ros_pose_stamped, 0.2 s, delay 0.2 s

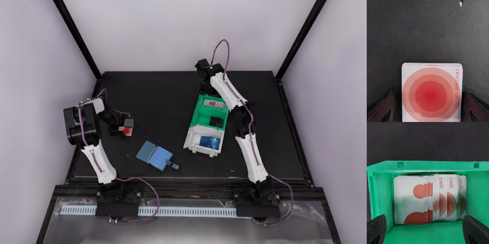R 500 -129 116, 31 -19 -93, -28 -95 10, 68. L 333 340 15, 1 -34 -94, -100 0 -1, 63. Camera -182 -3 965, 51 3 -86, 2 -100 -2
right_pose: {position: {x: 0.4999, y: -0.1288, z: 0.1161}, orientation: {x: 0.974, y: -0.133, z: 0.167, w: 0.074}}
right_gripper: {position: 0.0680}
left_pose: {position: {x: 0.3331, y: 0.3397, z: 0.0146}, orientation: {x: 0.695, y: -0.698, z: 0.127, w: 0.117}}
left_gripper: {position: 0.0632}

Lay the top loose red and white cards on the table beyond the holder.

right_gripper: {position: 0.0684}
left_pose: {position: {x: 0.3305, y: 0.3394, z: 0.0164}, orientation: {x: 0.694, y: -0.700, z: 0.129, w: 0.109}}
left_gripper: {position: 0.0581}
